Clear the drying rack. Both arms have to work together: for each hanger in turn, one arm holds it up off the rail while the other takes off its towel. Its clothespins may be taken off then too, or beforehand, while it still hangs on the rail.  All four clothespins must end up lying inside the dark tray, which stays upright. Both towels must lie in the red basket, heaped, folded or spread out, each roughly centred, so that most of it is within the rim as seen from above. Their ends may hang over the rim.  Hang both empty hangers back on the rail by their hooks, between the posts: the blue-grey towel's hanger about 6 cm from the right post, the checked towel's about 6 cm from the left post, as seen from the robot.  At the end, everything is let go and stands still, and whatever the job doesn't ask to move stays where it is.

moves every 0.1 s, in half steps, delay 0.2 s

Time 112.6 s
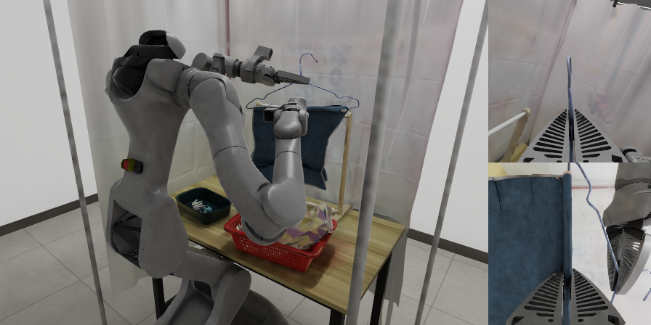C520 R546560560521507597497400508010e504589401 L555537561592513464471462412005e404564597

R489500468
R492502478
R492504481
R492500478
R490500479
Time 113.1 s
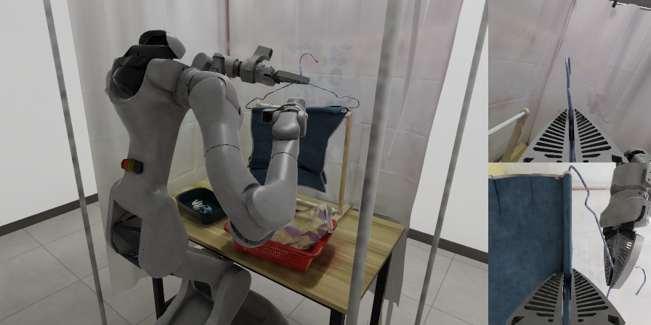C520 R545560554522507597497400508010e498588397 L554537560592513463470462412005e404564597

R493500482
R494500490
R495500491
R495500488
R494500487
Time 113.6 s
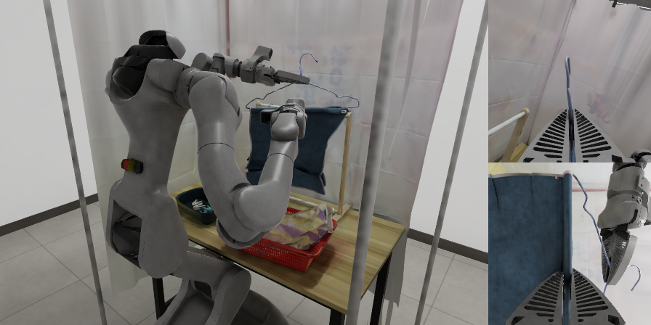C520 R544559550522507597497400508010e493586395 L554537560592513463470462412005e404564597

R494500487
R495500491
R498500494
R497500497
hold
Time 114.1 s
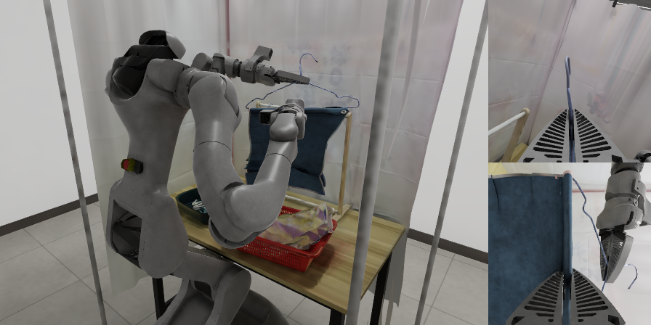C520 R543559548522507597497400508010e490585393 L554537560592513463470462412005e404564596

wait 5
R504516499500498500500 L497510505504494502500
R508532501500496500500 L494518508511488501500
R512560498 L486526509518482500500
R509574495497498503500 L485532513523478499500
R504580486495500504500 L482540515523474499500
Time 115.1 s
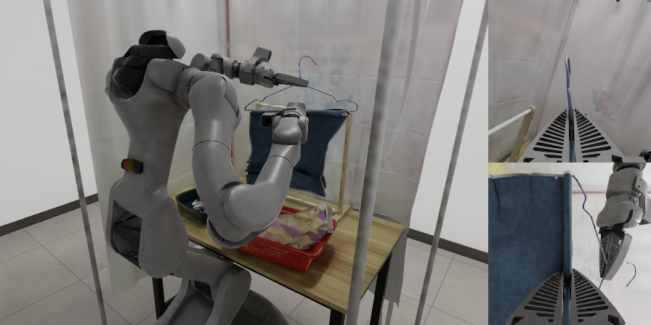C520 R544563548520506598496400507010e489585392 L554541562594516470476467409005e402565596

R502580480494504502500 L482546515521474500500
R500560484494504502500 L485534507514482501500
R497554481495504504500 L487544506514484501500
R492560475496504501500 L483556514517478501500
R491556476496504501500 L484554506513482503500
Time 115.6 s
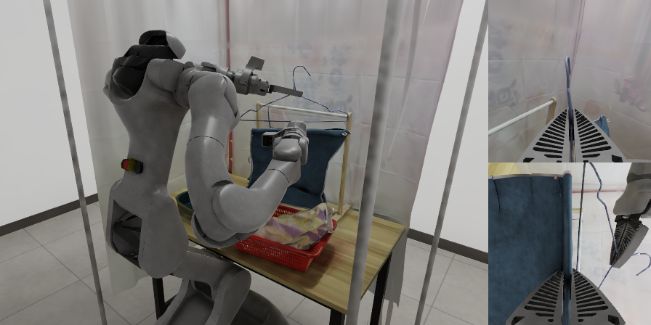C520 R545578545521510597498401510010e481582390 L550551566598521493496485401005e397571593

R488554473494504502500 L488554507511482501500
R486556468494504502500 L492562515513478500500
R484554469494504502500 L492560506510482502500e501546467
R482556466494504502500 L512552508506482500500e526550465
R478560458494502502500 L533556511507478499500
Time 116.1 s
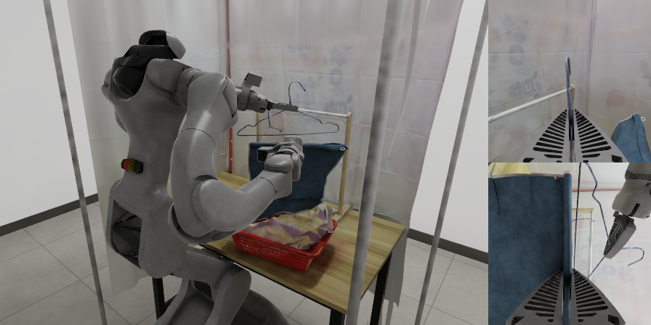C520 R542590538524513596498401514010e471578387 L547565571597522515515499401005e395579587

R482550466494502502500 L529542507503484497500
R483546470494502502500 L540522508499486496500
R481544469 L557520515498484494500e563538460
R479550463496502501500 L570518515499484493500e572540452
R485536476 L545510501496492495500
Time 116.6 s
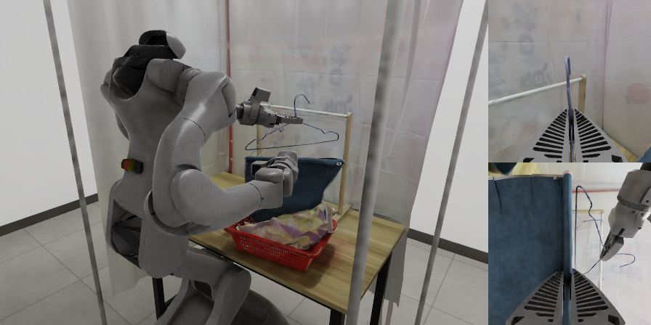C520 R538600530526516595498401517010e462571385 L555577575593520531531504405005e403588580

R484534474497502500500 L546510498496492495500
R477540467497500497500 L559512511498488494500
R478546461 L564514511498488494500e560520453
R475552458496502498500 L556506511499488493500e553520451
R471560456 L550514500495490494500
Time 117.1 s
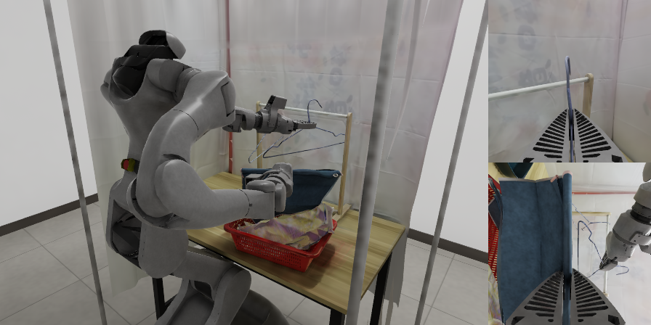C520 R535608523528517595497402518010e456566385 L568581578589517541542502409005e417593572

R479546465 L534508497496494495500
R481548469496502498500 L516498500
R480552470 L507492499e503510482
R484550472497502497500 L503494497e500512479
R489542478 L500502494
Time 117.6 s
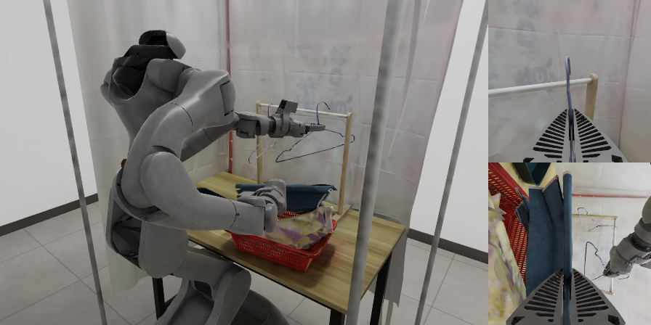C520 R529619514529518594494402520010e450561385 L576583580587514547548500412005e425596565

R490538482497500497500 L500502497
R493532488
R494526492
R495522494 Le500510484
R496514495 Le500510482
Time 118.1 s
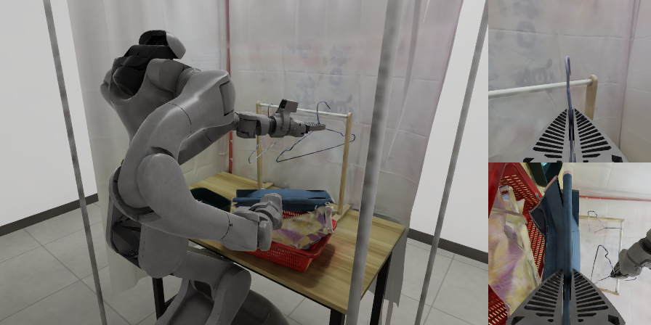C520 R527627509529519594492403522010e449562386 L576583580587514547548500412005e425597562

R496512498499500498500 L500504494
R495512497
R495514497
R495514497
R496516498499500498500
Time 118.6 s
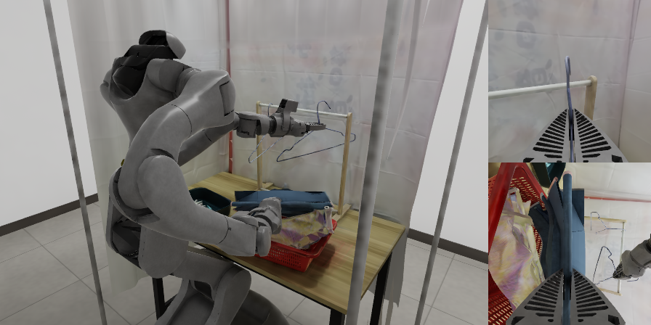C520 R526630507530519594492403522010e448562386 L576583579587514547547499412005e425598561

R496512498
R497508500
R497506500 Le498506491
R497506500 Le498506491
R497506503
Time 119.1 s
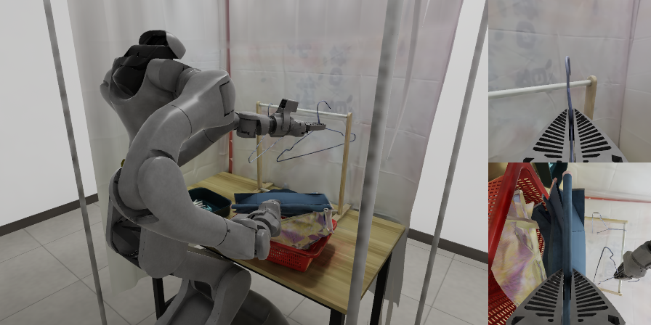C520 R526632507530519594491403522010e448563387 L576583580587514547547499412005e425598560

R497504503
hold
hold
hold
hold
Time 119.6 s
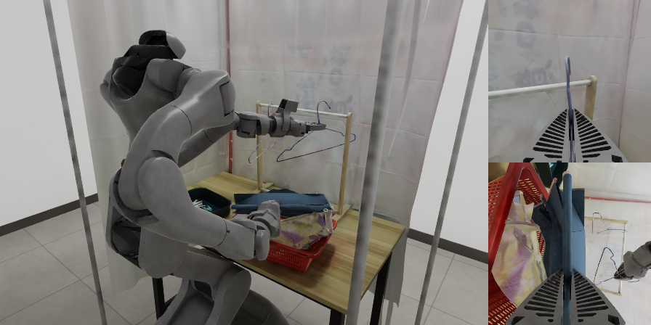C520 R526632507530519594491403522010e448563387 L576583579587514547547499412005e425599559

hold
hold
R499510498 L512500508
R499520498502500499500 L526500515
R500530497504498499500 L542496525503500500500
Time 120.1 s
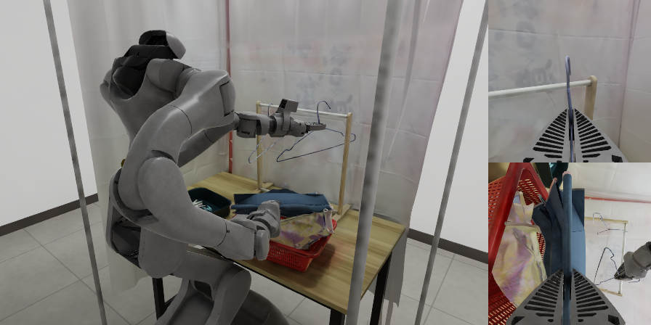C520 R526633507530519594491403522010e448563387 L577583579587514547547499412005e426598559

R500536497506498498500 L551490530
R500534497 L551494530504500499500
R500530497 L547498528
R502514499 L528498515
R502510499 L519506507
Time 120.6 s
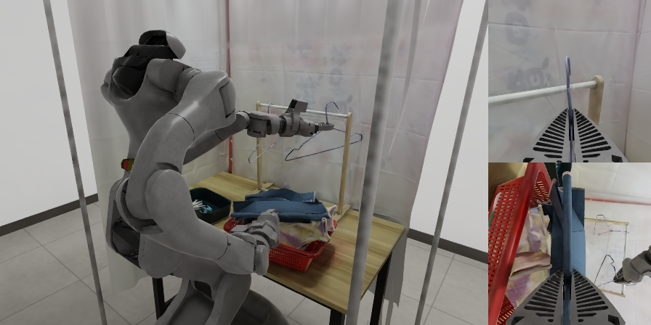C520 R525640506529516594490402519010e450568389 L587585586587515547547502412005e432594562

R500506497 L518516506
R500506497 L514516504
L508512501
L506514498
L503516497
